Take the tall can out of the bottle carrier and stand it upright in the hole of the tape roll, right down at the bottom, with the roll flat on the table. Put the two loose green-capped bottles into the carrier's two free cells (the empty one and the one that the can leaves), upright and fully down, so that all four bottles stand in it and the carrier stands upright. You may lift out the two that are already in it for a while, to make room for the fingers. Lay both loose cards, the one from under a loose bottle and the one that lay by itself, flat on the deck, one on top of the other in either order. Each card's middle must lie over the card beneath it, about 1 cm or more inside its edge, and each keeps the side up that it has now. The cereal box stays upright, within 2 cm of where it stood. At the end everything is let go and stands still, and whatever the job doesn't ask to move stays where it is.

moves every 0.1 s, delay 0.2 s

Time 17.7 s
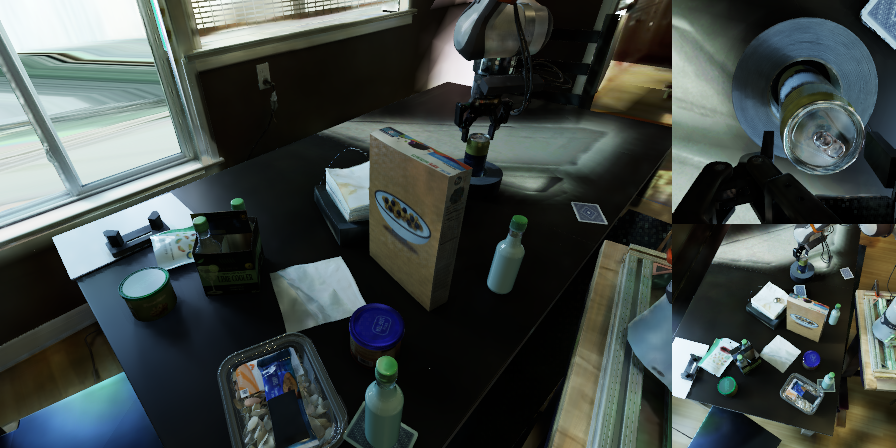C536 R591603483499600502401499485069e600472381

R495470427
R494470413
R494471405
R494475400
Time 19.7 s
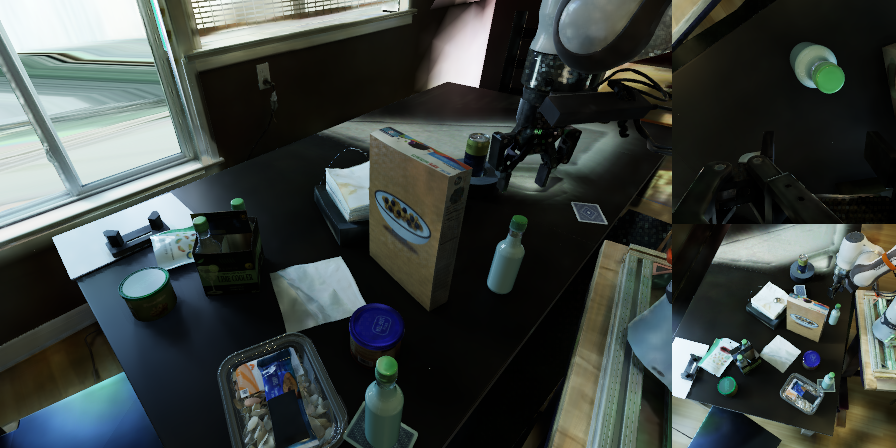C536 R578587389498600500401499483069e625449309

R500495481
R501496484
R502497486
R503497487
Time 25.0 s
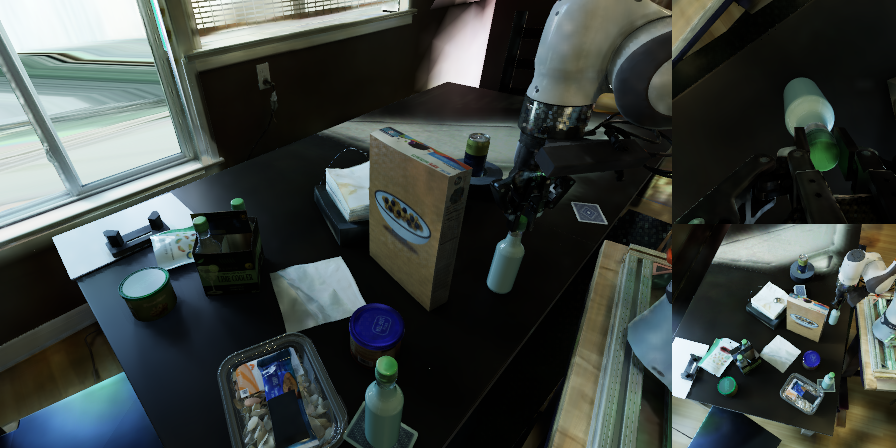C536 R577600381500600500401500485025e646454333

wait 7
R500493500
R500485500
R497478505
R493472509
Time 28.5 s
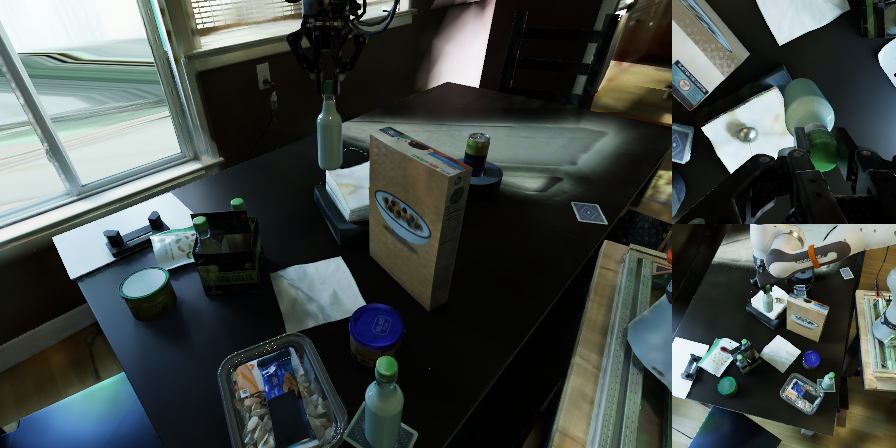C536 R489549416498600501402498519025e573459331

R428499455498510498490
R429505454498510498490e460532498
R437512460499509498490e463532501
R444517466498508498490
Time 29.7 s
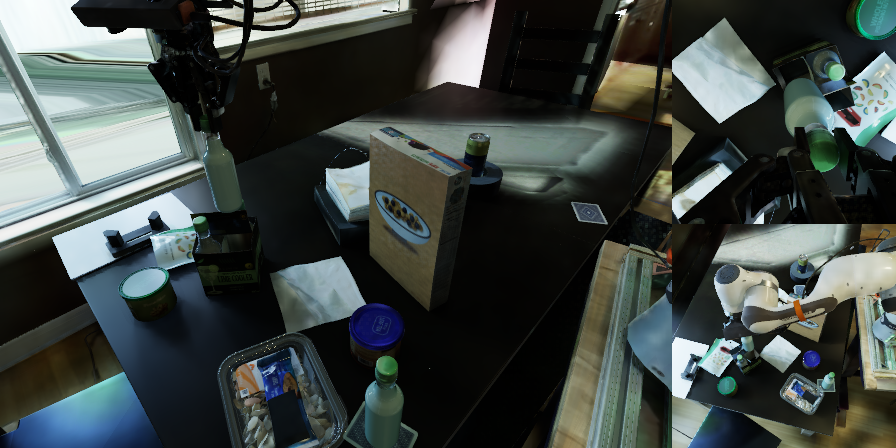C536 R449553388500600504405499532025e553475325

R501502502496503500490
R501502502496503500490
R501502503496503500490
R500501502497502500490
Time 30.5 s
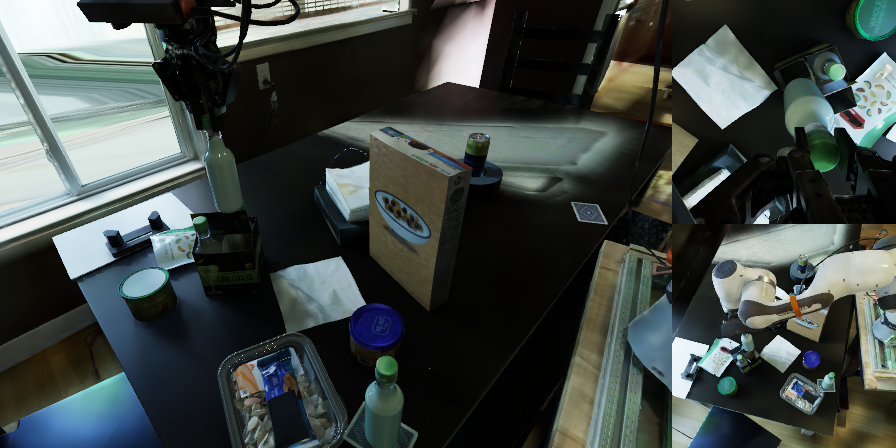C536 R450553389500600499406500535025e552475327

hold
hold
hold
R501506500499500501490
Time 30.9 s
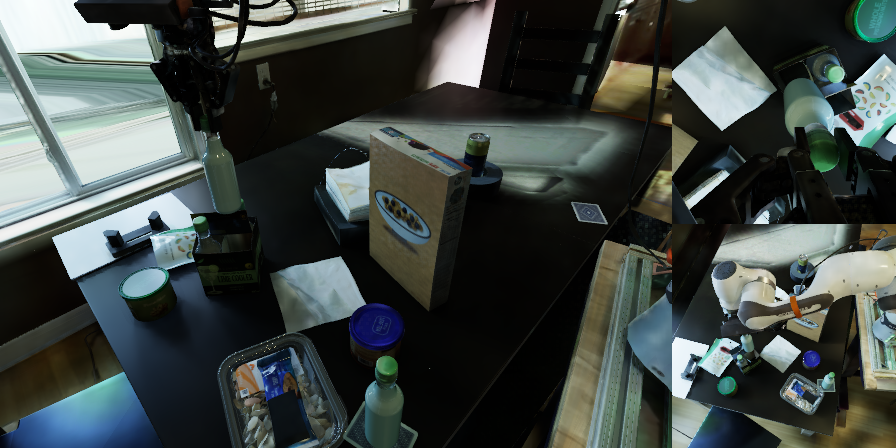C536 R449553388500600499406500535025e552476327

R501513500497500502490
R501523501497500502490
R500532503
R499535505
R499536506
R500532505501497502490
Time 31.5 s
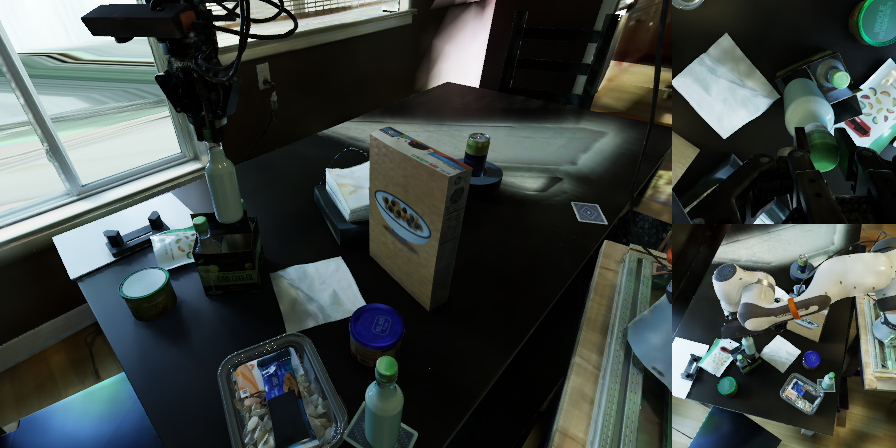C536 R449560388500600496407501536025e551477328

R500528504501497502490
R500522503500497502490
R500519503500498503490
R500517503500498503490
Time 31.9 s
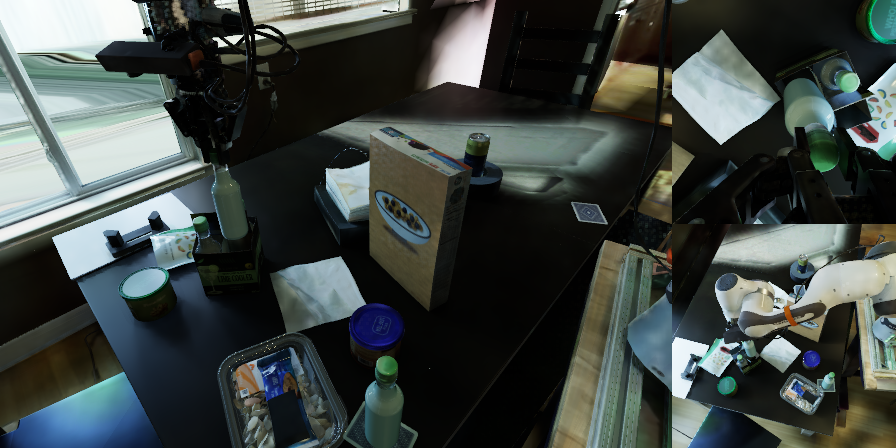C536 R449569388501600497407502536025e549480327

R501517503500498503490
R501517503500497503490
R500517503500497503490
R500518503500496503490
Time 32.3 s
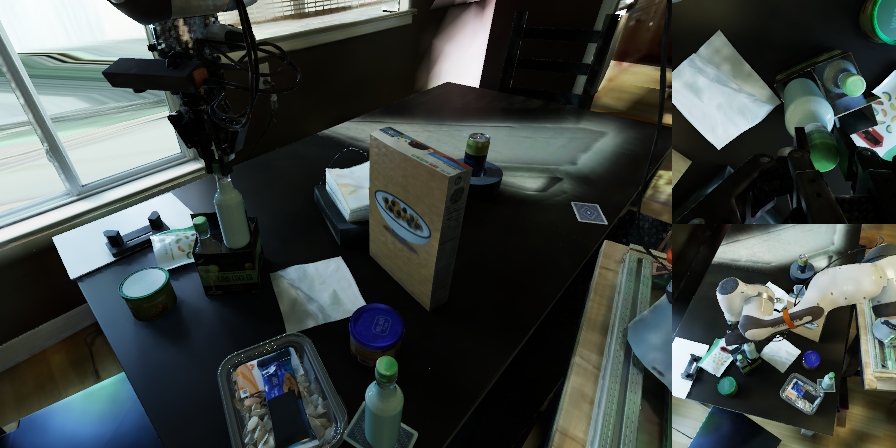C536 R450573388501600496407502537025e548481327

R500518503501496503490
R500518503501496503490
R500518503501495503490
R500518503500495503490
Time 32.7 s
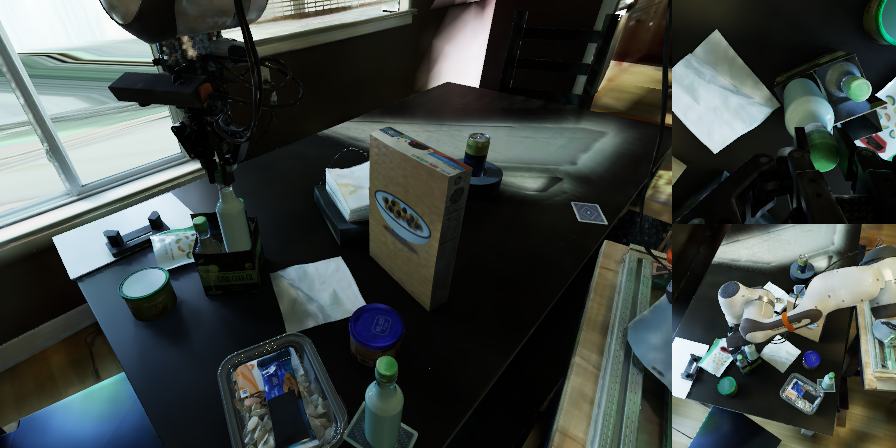C536 R449578388500600496406502535025e547482327

R501518503500495502490
R500524504500494502490
R498530504501493503490
R498536504501493503490
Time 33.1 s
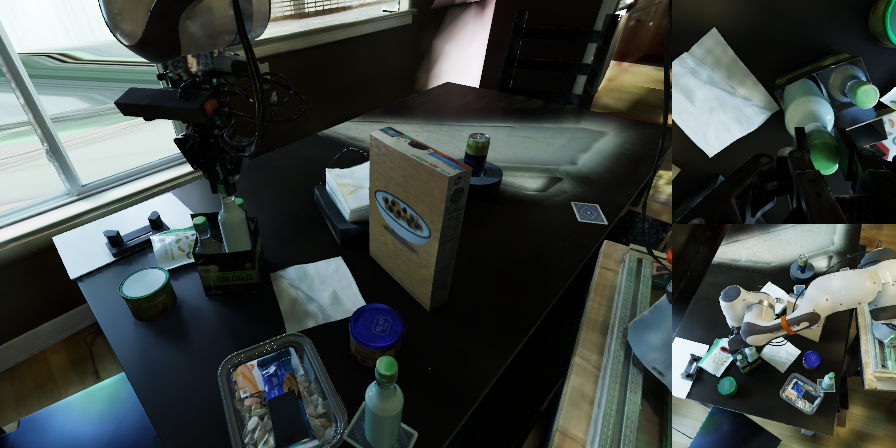C536 R450582388501600496406502533025e546484327

R499539504501493503490e495510507
R501536504501495502490e496508506
R502531504501496502490
R503522504501497502490
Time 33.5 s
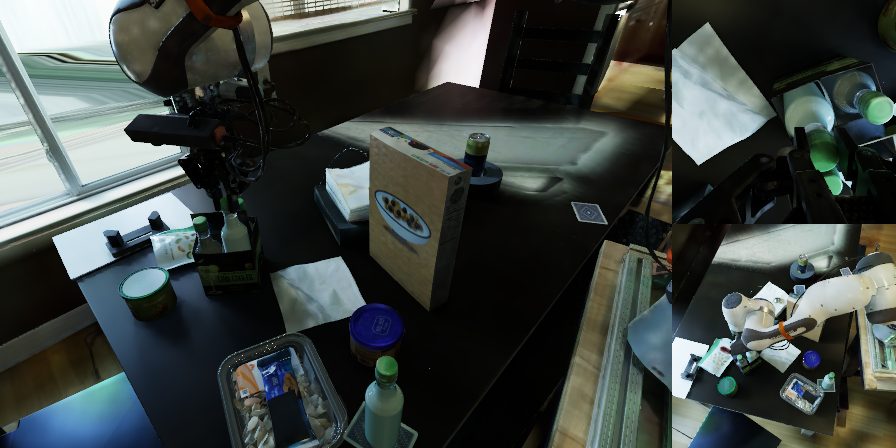C536 R449593388500600496404501529025e544488328

R503515503501497502490
R503509502501497503490
R503507501501497503490
R503504501501497503490
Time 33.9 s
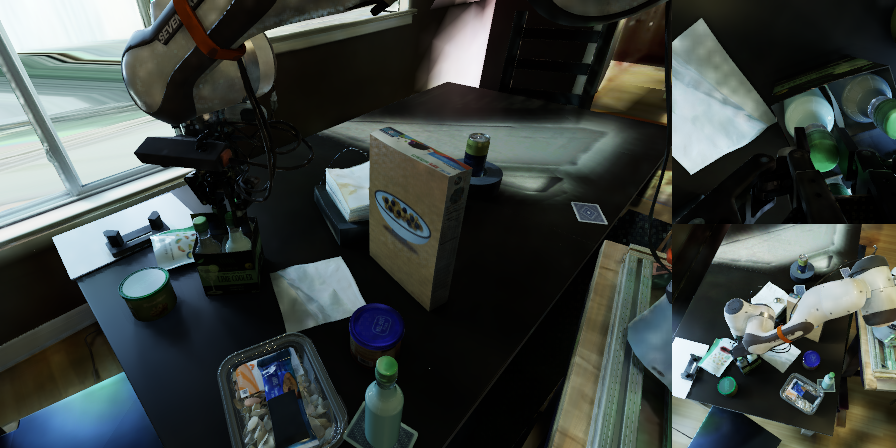C536 R449599388501600496404502529025e543490329

R503503501501497502490
R503502501501497502519
R503502501501497502519
R503502501501497502519
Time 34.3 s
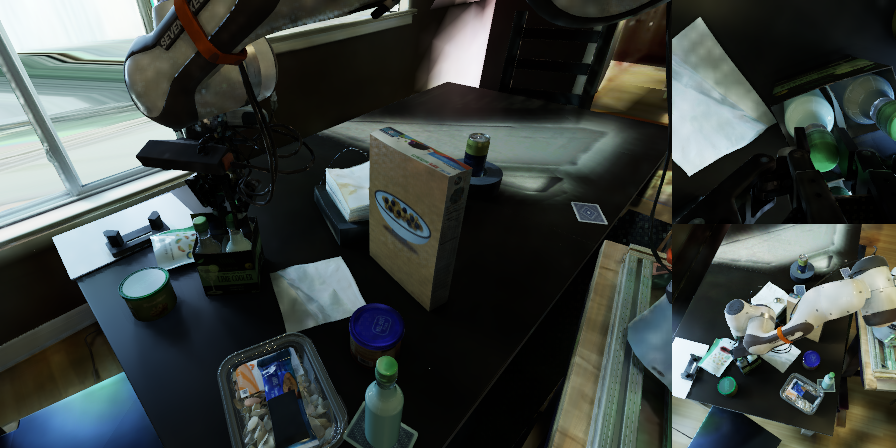C536 R449600388500600496404502528025e543490329

R503502501501497502512
R504502500
R504501499
R503499497
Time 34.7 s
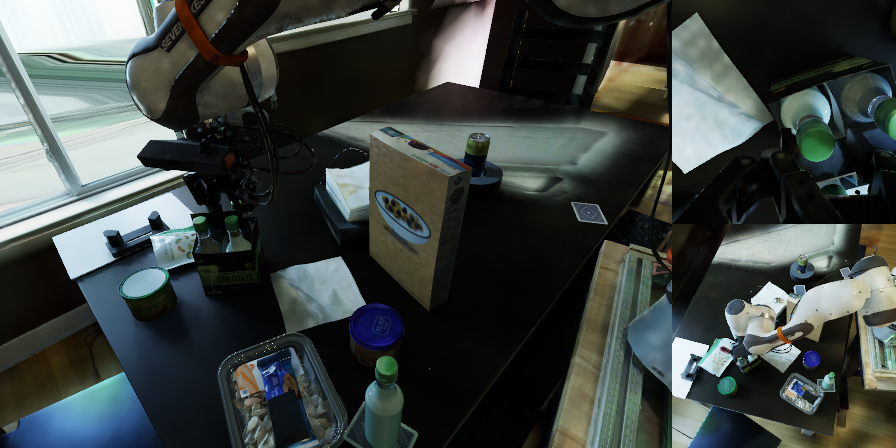C536 R449600389499600497404500527044e543490329

R502497497
R501497498
R501498499
hold
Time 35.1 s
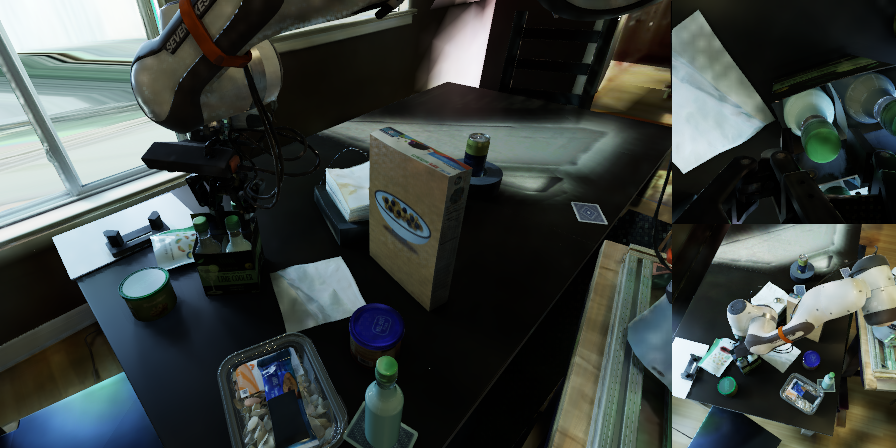C536 R450600389499600497403499526044e543489329

hold
hold
hold
hold
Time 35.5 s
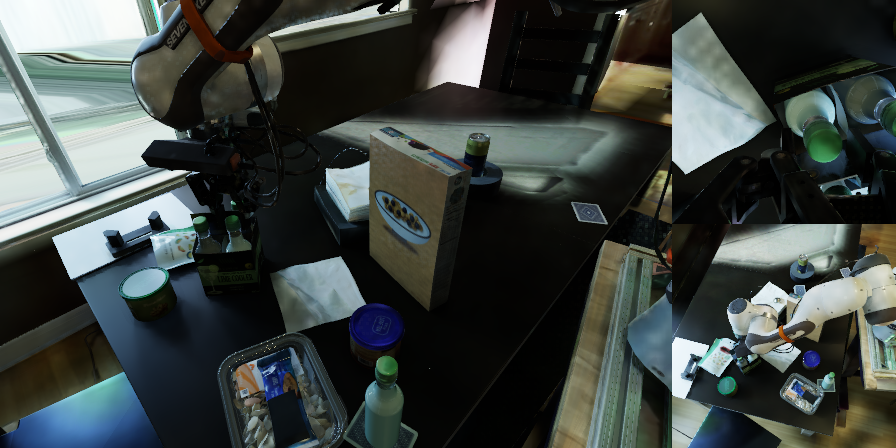C536 R450600388499600497403499526044e544488329

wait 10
R500494501
R502487500
R502477499500500500525
R503468498500500500525
R510464488500500499522
R519465478499500498513
R534464460499499498500
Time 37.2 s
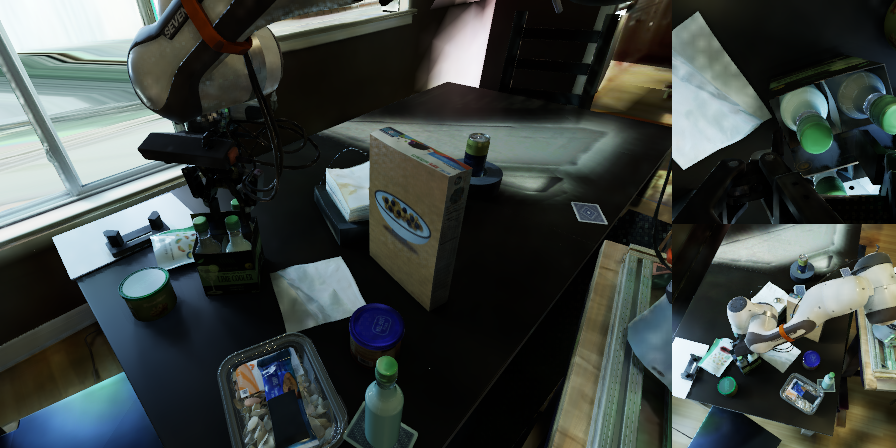C536 R449595389497600498403497525066e545485327

R547462446498499497500
R558463434499499498500
R565464428499498499500
R571476424499498499500
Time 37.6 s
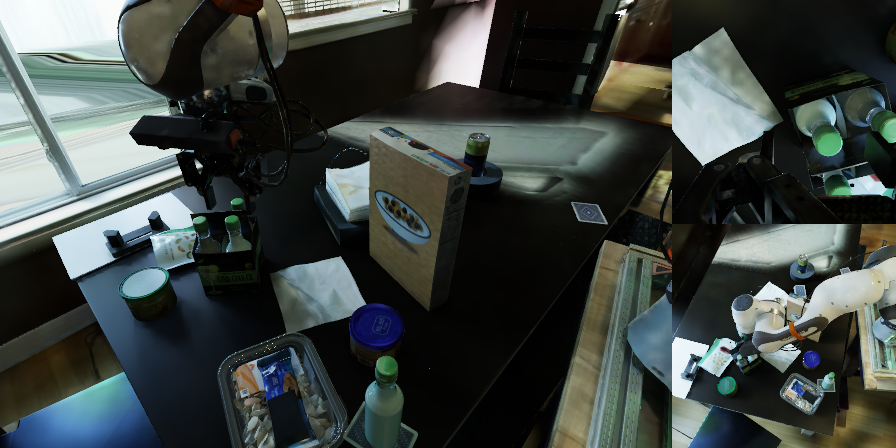C536 R457584376499600500402499522069e555474321

R575486422498497499500
R577497423498497500500e580448511
R577503424497497500500e578455521
R576505424497497501500
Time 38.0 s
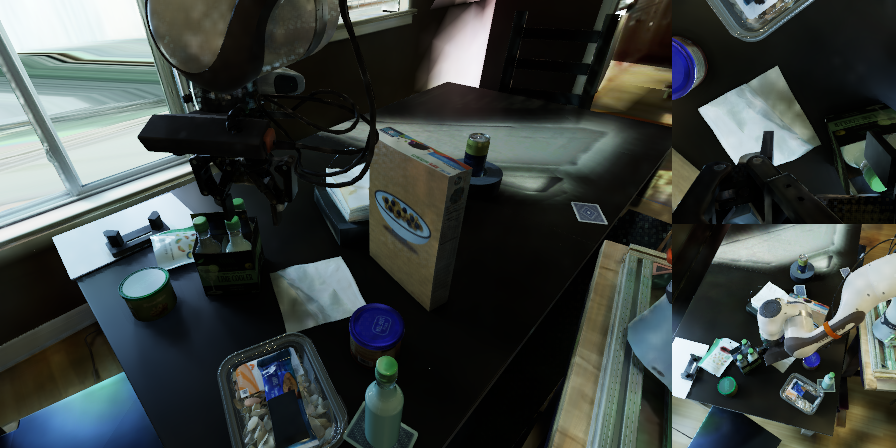C536 R472580357500600502402500518069e570461316

R574504423497497501500
R571503423496497502500
R569502423496497502500
R562501432496498502500
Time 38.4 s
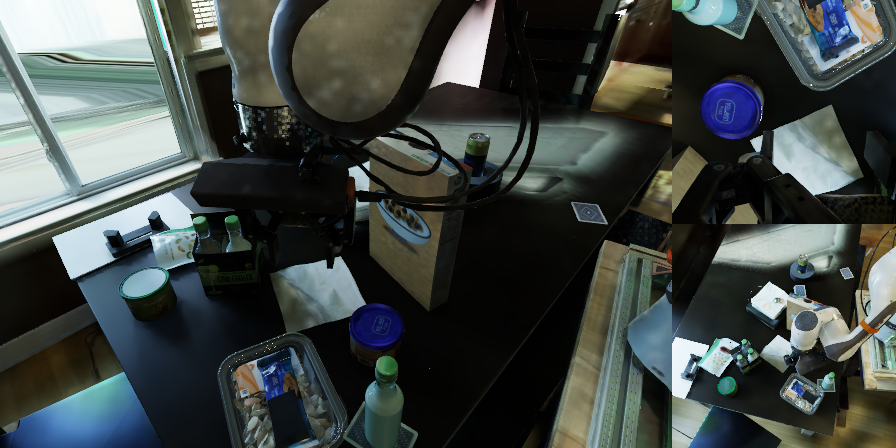C536 R491584337501600503401501514069e587452320

R555499441496499502500
R541498457497500502500
R531497470497501501500
R520496482
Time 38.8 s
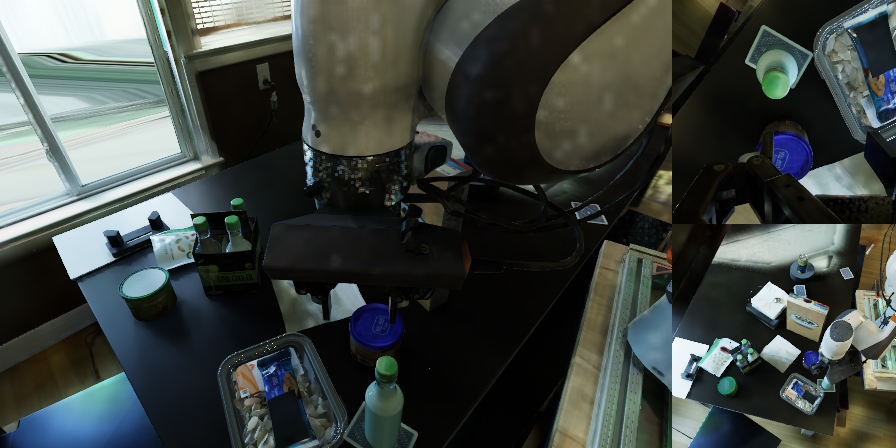C536 R506586318501600502401501510069e598449327

R513496489
R508497494
R506497496
R504497498
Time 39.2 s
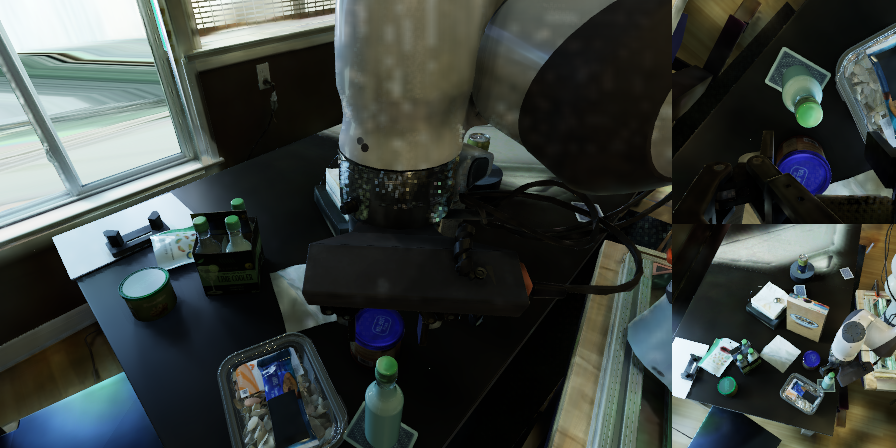C536 R511585314501600500401501510069e602448330

R504497498
R503497498
R503497498
R503497498
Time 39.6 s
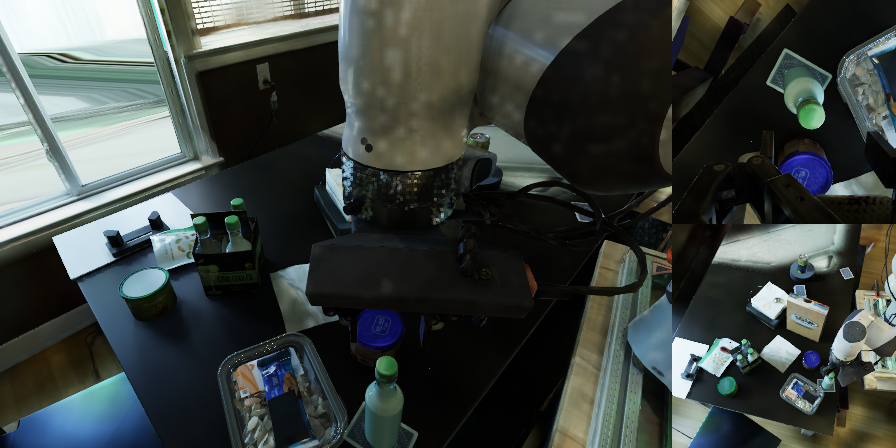C536 R511585314501600500401501510069e603448330

R503498498
R502499499
hold
hold
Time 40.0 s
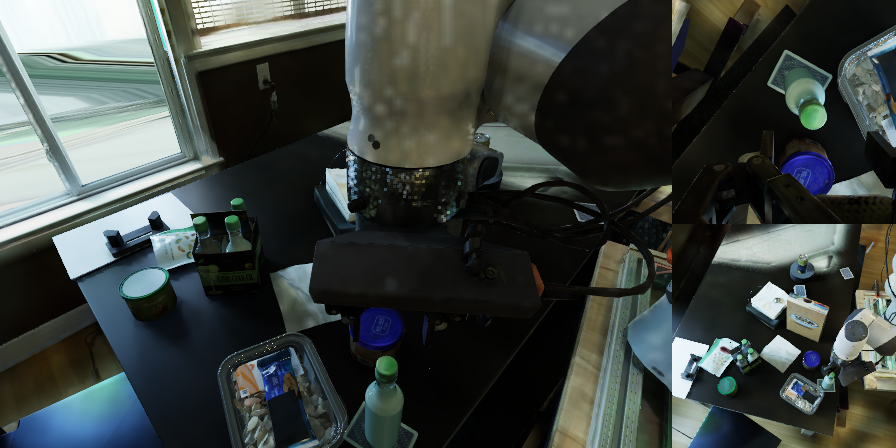C536 R512585313500600499401500511069e604448331

hold
hold
R498506501501500500482
R497512500501500500482
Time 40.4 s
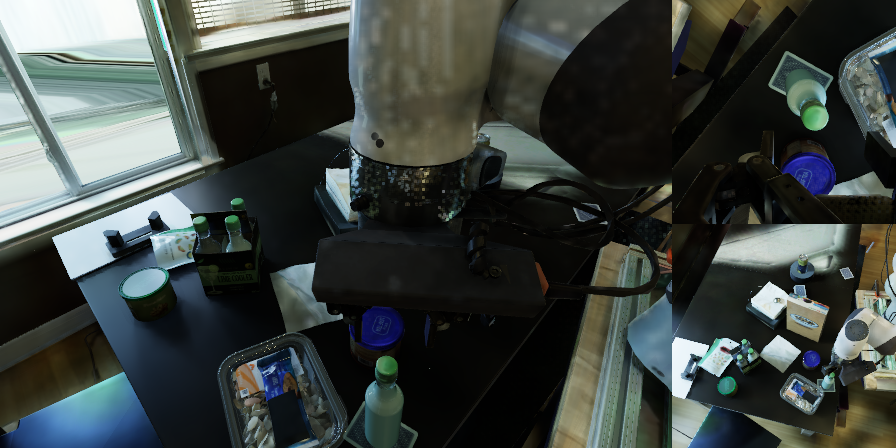C536 R512585313500600499401500512069e604448331

R496522499501500500485
R495532499501500500495
R496535500
R496534502
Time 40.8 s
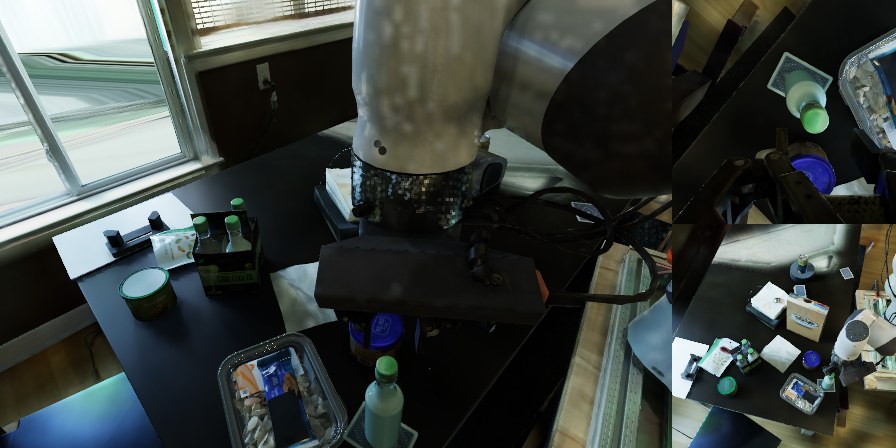C536 R512588312499600499401499512052e602448329

R495528504
R495522505
R495517505
R495513504
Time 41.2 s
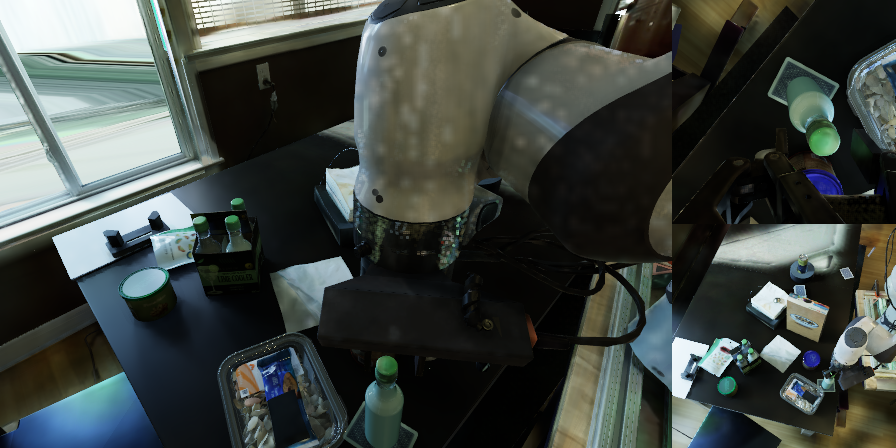C536 R512595311499600500401499513051e596449323

R495510504
R495509503
R495507503
R496506502
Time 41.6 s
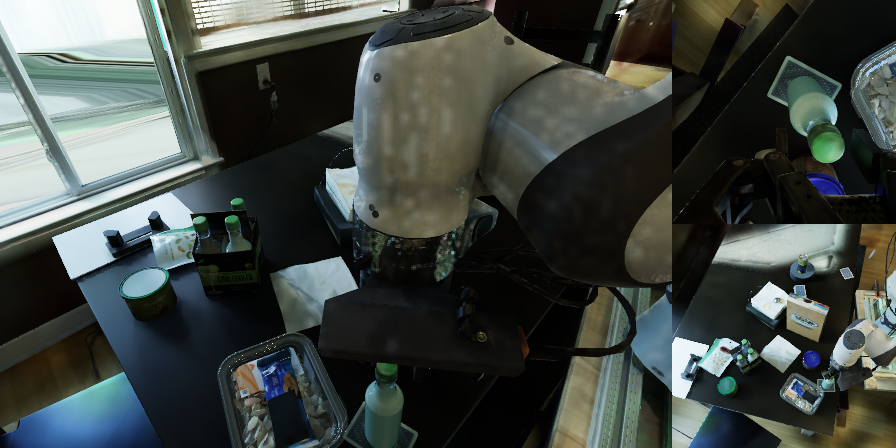C536 R512598312500600500401500513051e594450321

R496505502500498500460
R496504502500498500460
R496504502500498500460
R496504502500498500461
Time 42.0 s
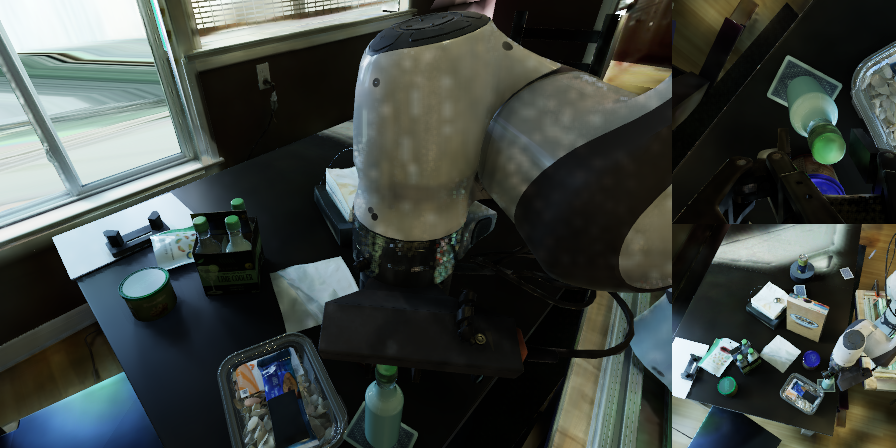C536 R512598312500600500401499512039e593450320

R496504502500499499471
R497504502500499499474
R498504502501500499474
R499503502501500499474
